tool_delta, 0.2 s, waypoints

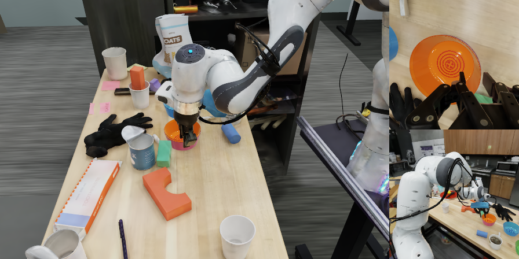R -34 665 802, -6 97 23, 31 24 -92, 36. Camera 716, 0 61 79, 100 1 0

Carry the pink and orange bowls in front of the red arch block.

R499504521500499500501
